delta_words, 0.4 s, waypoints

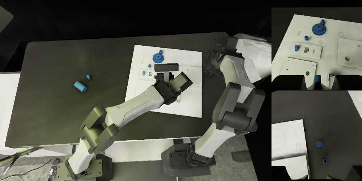R 361 811 446, 14 88 46, 96 0 -29, 40. L 111 781 348, -2 70 72, 100 -1 4, 12. Camera 877, -1 92 40, 100 1 0

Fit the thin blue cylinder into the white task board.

R right 19 up 5 near 3 tipaway 1 cw 2 tipright 1 close 1 L right 68 down 10 near 15 tipnear 2 cw 8 close 12
